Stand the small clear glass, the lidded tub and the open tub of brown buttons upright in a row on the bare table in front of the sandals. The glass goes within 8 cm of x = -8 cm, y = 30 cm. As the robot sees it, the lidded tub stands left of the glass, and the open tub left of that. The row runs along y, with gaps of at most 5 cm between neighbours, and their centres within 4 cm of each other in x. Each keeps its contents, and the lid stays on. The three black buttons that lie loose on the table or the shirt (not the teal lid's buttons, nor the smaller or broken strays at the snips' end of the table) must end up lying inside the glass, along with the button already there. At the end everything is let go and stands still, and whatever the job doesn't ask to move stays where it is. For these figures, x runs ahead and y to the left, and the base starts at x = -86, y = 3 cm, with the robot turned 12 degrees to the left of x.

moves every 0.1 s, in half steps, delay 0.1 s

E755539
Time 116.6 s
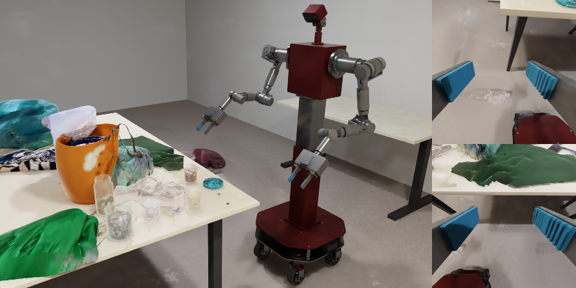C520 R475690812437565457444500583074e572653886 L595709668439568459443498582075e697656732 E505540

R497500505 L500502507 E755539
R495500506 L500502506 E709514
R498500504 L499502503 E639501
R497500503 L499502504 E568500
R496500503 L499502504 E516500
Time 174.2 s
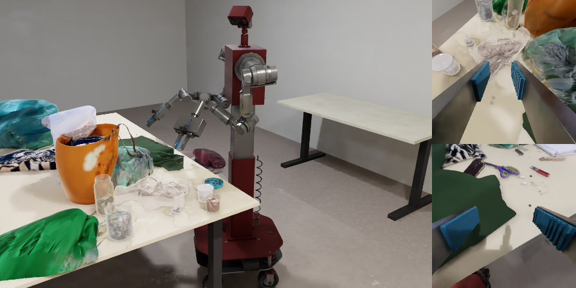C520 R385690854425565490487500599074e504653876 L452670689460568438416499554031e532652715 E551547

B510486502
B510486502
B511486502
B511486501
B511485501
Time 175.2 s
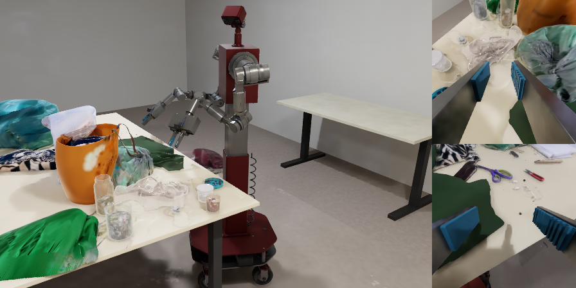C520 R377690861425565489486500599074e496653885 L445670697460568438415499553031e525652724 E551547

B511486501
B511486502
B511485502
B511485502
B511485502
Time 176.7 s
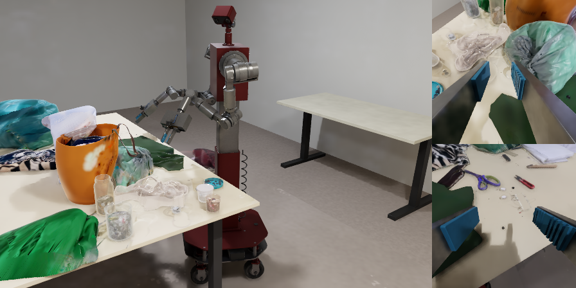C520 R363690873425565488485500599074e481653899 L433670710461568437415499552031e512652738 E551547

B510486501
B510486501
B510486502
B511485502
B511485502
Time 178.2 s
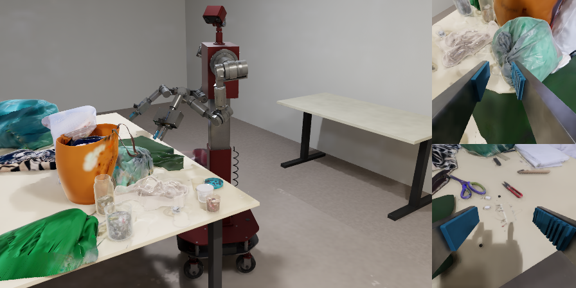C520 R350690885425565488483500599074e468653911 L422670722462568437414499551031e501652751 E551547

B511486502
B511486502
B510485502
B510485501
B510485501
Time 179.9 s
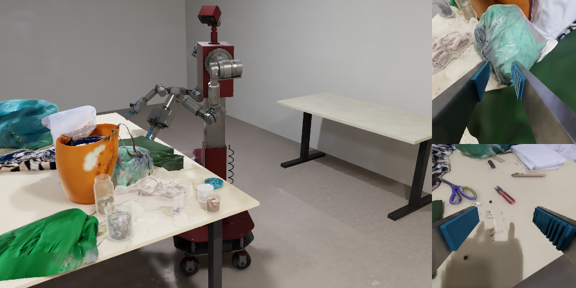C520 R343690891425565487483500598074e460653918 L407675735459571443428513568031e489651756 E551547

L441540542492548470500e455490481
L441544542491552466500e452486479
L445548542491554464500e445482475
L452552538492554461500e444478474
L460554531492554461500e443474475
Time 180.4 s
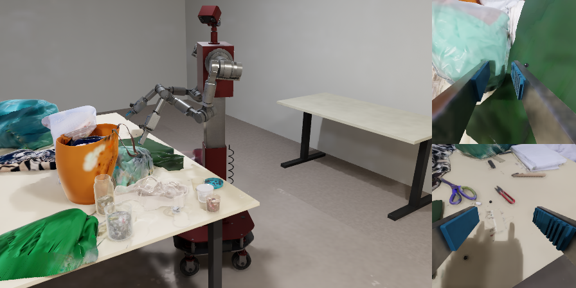C520 R343690891425565487483500598074e460653918 L394686745459580456472534590031e478647751 E551547

L465554524494554460500e442470473
L472550515497550461500e442466473
L479542512501548461500e443462475
L487536505505544463500e445460475
L490526503508540468500e449458473
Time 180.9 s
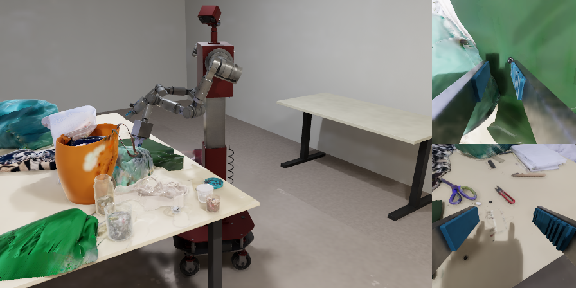C520 R343690891425565487483500598074e460653918 L386701751476593473537534586031e461638743 E551547

L494520501510536469500e452456476
L496512500512530473500e456454479
L499504503515526478500e463458479
L497498504517522481500e469462481
L497494504515518485500e472462483
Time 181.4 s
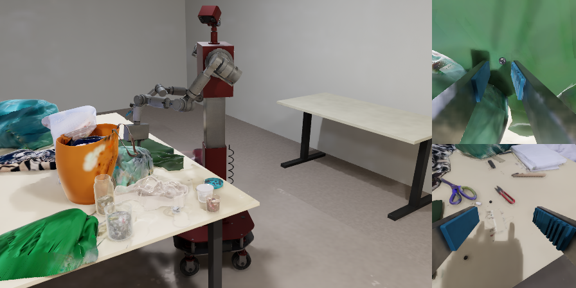C520 R343690891425565487483500598074e460653918 L385704751493599488565514575031e451627738 E551547

L497492504515514490500e479470487
L496490505512512493500e484476488
L496492502509508495500e488482491
L498496501505504497500e493490495
Le499498498
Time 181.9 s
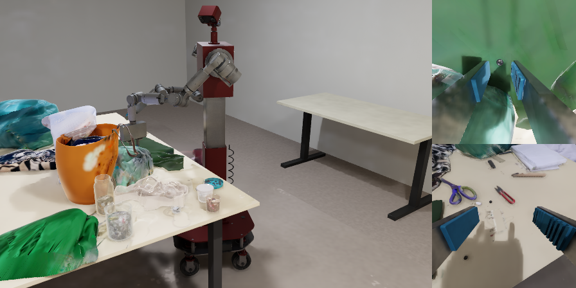C520 R343690891425565487483500598074e460653918 L385702752500600500574500567031e446620735 E551547

hold
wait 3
L500504500500500500494
L500506500500500500494
L499506498
L499506498
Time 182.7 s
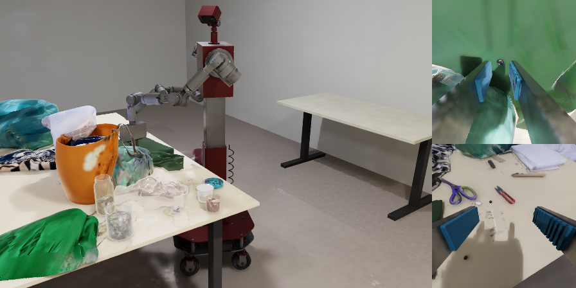C520 R343690891425565487483500598074e460653918 L385703752500600500574500567025e446620734 E551547

L500506500
L502506499e499500487
L502506499e498498485
L501508497
L499506498
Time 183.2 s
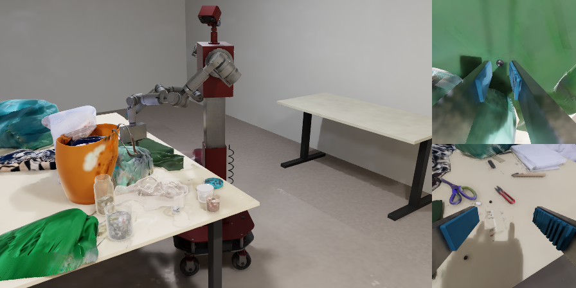C520 R343690891425565487483500598074e460653918 L385705752500600500574500567025e445619733 E551547

L500506500
L500506500
L500506500
L500506500
L500508500e499498489
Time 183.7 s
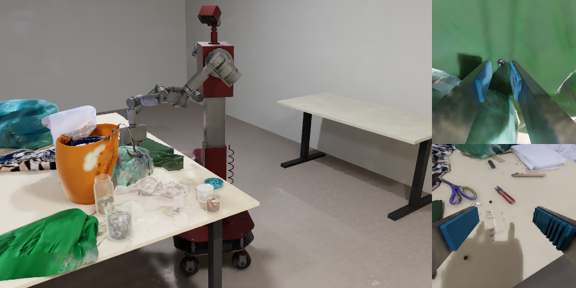C520 R343690891425565487483500598074e460653918 L385707751500600500574500568025e445619733 E551547

L499506498e498496488
L500506500
L499506498
L500506500
L500506500
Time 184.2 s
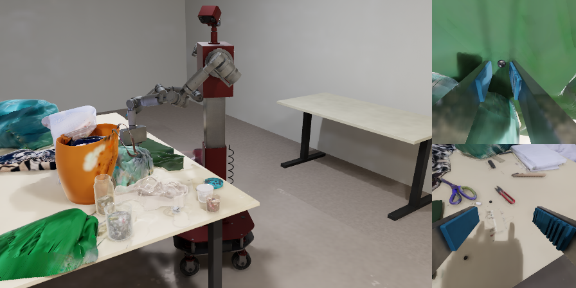C520 R343690891425565487483500598074e460653918 L385708751500600500574500568025e444618733 E551547

L500506500
L500508500
L500508500
L500506500e500498491
L500506500e498498492
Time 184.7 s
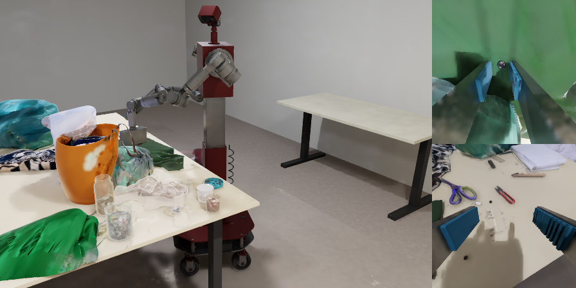C520 R343690891425565487483500598074e460653918 L385710751500600500574500567025e444618734 E551547

L500506500
L500506500
L500506500
hold
L500504500
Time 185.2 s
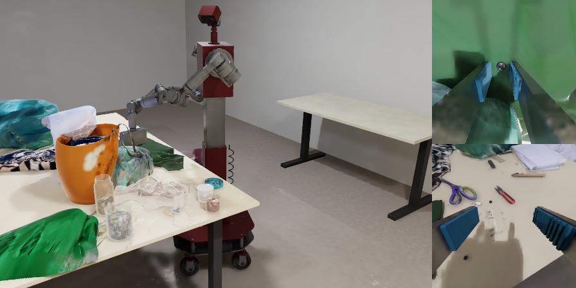C520 R343690891425565487483500598074e460653918 L385712751500600500574500568025e444617734 E551547

L500506500
L498506501
L500500500
L500500500
hold
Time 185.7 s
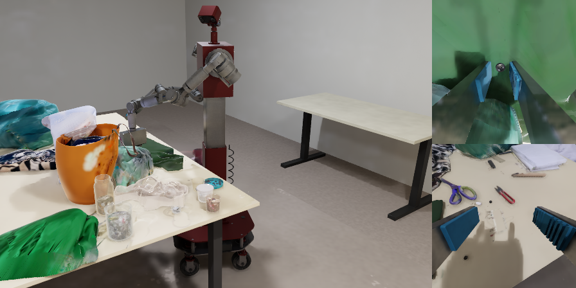C520 R343690891425565487483500598074e460653918 L384712751500600500574500567025e443616735 E551547

hold
hold
hold
L500500500500500500482
L500500500500500500482
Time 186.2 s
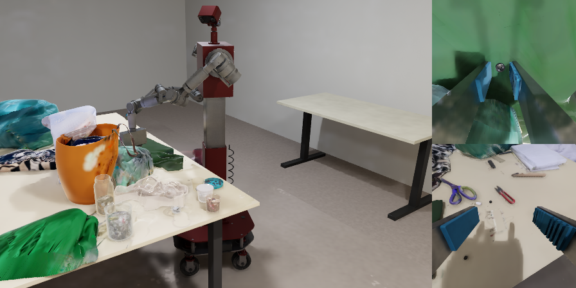C520 R343690891425565487483500598074e460653918 L384712751500600500574500567019e443616735 E551547

L500500500500500500495
hold
hold
L503488501
L504476503
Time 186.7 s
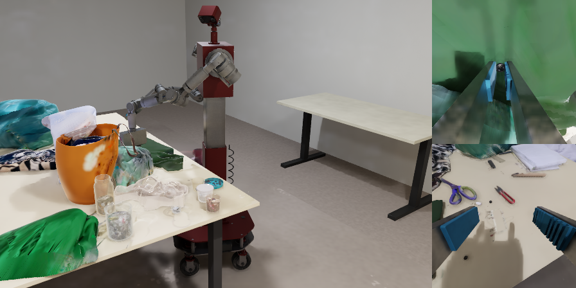C520 R343690891425565487483500598074e460653918 L385711752500600500574500567012e444617733 E551547

L512466505
L524458507
L516476505
L504496500
hold
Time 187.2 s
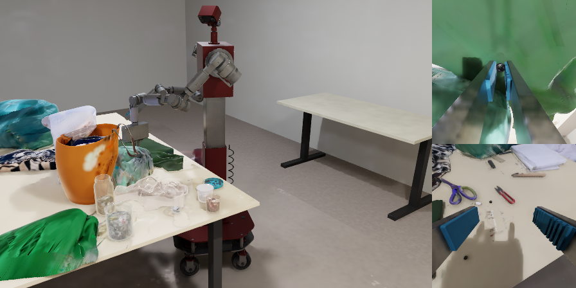C520 R343690891425565487483500598074e460653918 L388704753500600500574500567012e446621728 E551547

hold
hold
hold
L524480489500484500490
L548458480500470500490
L567448472500468500490
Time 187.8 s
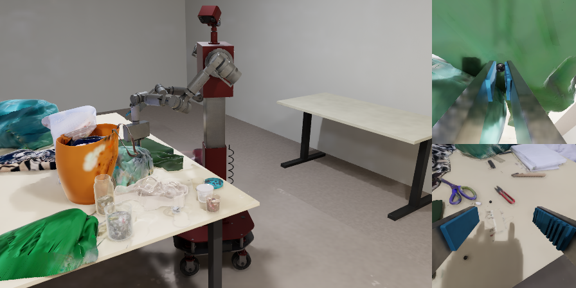C520 R343690891425565487483500599074e460653918 L391701751500600500568500573012e449623724 E551547

L577444466500468500490
L583446463499468498490
L581446464500468500490
L582446466500468500490
L584446465500468500490
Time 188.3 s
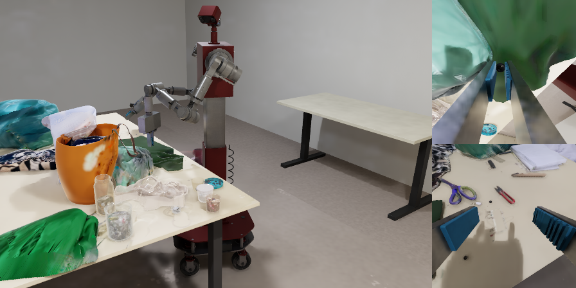C520 R343690891425565487483500599074e460653918 L412686742500600500541500591012e460632710 E551547

L544470480500482500490
L511494494
Le502506508
hold
hold
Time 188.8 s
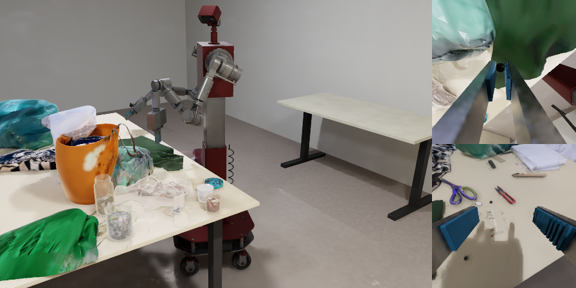C520 R342690891425565487483500598074e460653918 L421681738500600499529501596012e466636707 E551547

hold
hold
L501504497e504504500
L509512491504494498490e515510494
L521520480508484493490e528516489
L532530467511478492490e541522484
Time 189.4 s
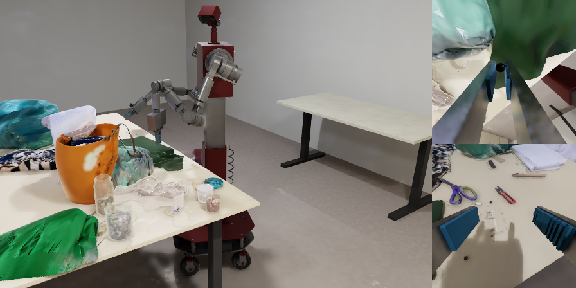C520 R342690891425565487483500598074e460653918 L422682737501600502526498597012e468637707 E551547

L540536457513472491490e556526478
L548540446512468489490e564524476
L557544437510464490490e574524473
L564542426509460491490e583520473
L572538415506458490490e589516474
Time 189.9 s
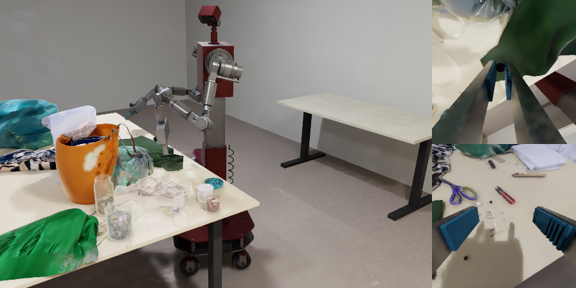C520 R342690891425565487483500598074e460653918 L436693721508599515492485599012e487643700 E551547

L575532404504456491490e592508472
L581526398501456493490e596502475
L583518393495458496490e597496477
L582506391490462499490e592488477
L580496392487464501490e587482480
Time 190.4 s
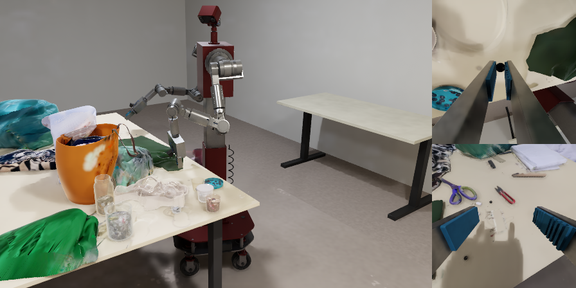C520 R343690891425565487483500598074e460653918 L457699693506598517455488588012e511643693 E551547

L577488399487468501490e579478482
L566480404485474501490e567476484
L558476415485480501490e557476487
L550472429486484503490e549476489
L538474445488486502490e539480492
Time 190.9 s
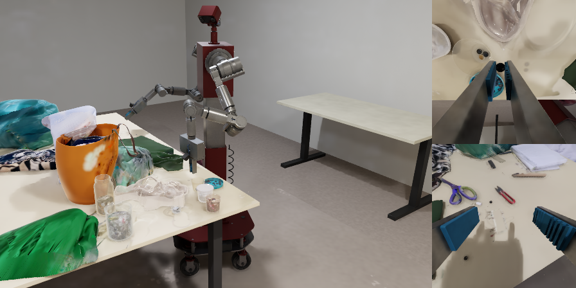C520 R343690891425565487483500598074e460653918 L473694671501600505436497577012e527638689 E551547

L527480458491490500490e524486494
L516488475496496500490e514492497
L507496492e507498501
hold
hold
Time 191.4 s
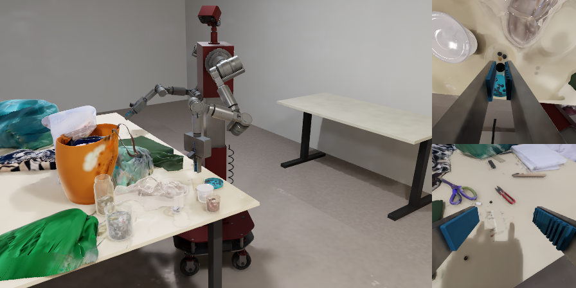C520 R342690891425565487483500598074e460653918 L477690664500600500432500574012e532635688 E551547

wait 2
L502512499
L502522499498500501490
L503524501
L501524502
L500522500
L502522499
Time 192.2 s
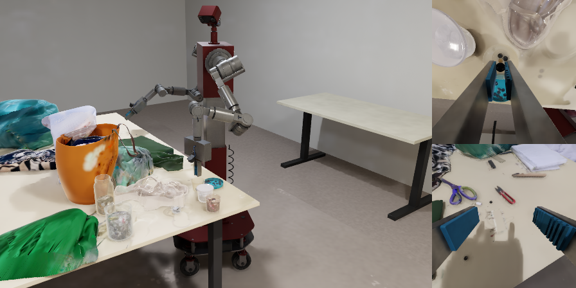C520 R342690891425565487483500598074e460653918 L477695663499600499432500574012e534636689 E551547

L503524501
L501524502
L500524500e496512514
L502524499e497514515
L500524500
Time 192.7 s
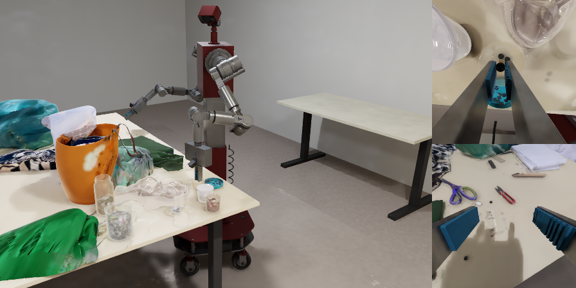C520 R342690891425565487483500598074e460653918 L478702663500600499432501574012e534638692 E551547

L500522500
L501518502
L501514502
L500508500500500500514
L500504500500500500507
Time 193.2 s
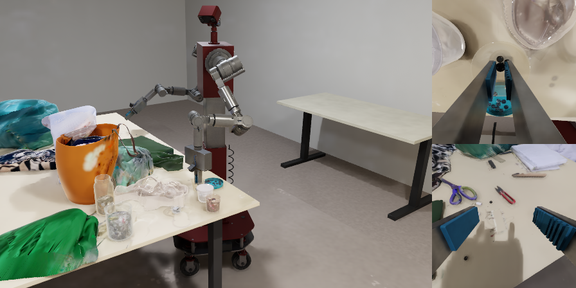C520 R342690891425565487483500598074e460653918 L478706663499600499432501574019e534639693 E551547

L500470500
L502434499
L502432499500500500521
L500440500500500500521
L489444508500500500539
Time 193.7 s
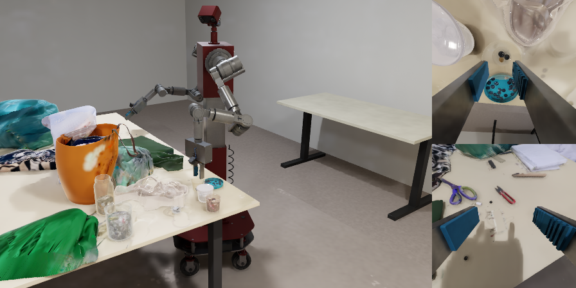C520 R342690891425565487483500598074e460653918 L479694664500600499432500574040e532638690 E551547

L477444517500500500534e466502489
L487468509500500500511e476506497
L496492502
hold
hold
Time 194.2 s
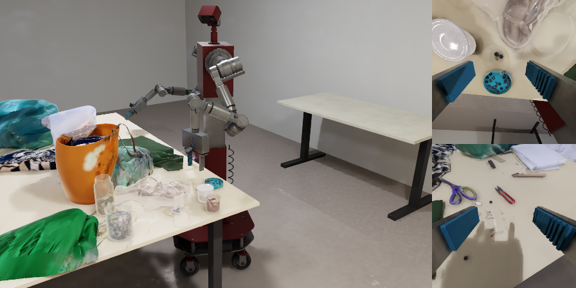C520 R343690891425565487483500598074e460653918 L475686665499600499432500574074e528637688 E551547

hold
hold
hold
hold
hold
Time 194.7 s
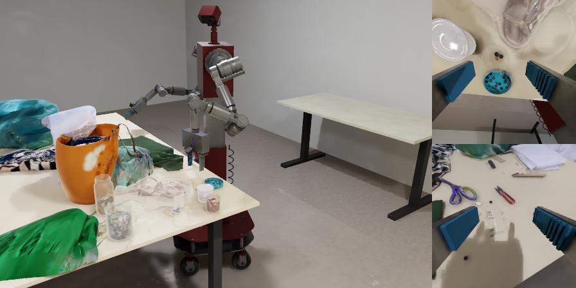C520 R343690891425565487483500598074e460653918 L475686665499600499432500574074e528637688 E551547

hold
hold
hold
hold
hold
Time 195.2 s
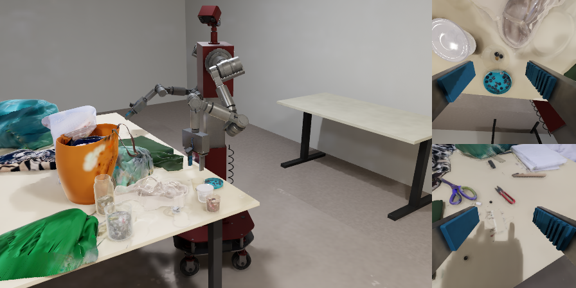C520 R343690891425565487483500598074e460653918 L475686665499600499432500574074e528637688 E551547

done
